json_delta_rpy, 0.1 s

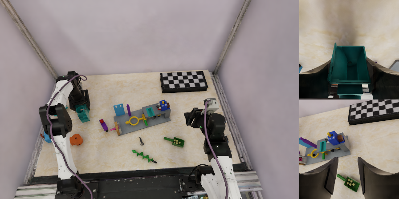R 282 -272 229, 94 20 -29, 10 -95 -30, 46. L 454 334 64, 8 2 -100, 25 -97 0, 66. Camera -131 -43 983, 56 -3 -83, -6 -100 0

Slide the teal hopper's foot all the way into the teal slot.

{"left": {"position": {"x": -0.2, "y": -0.1, "z": -0.4}, "grip": 0.27}}
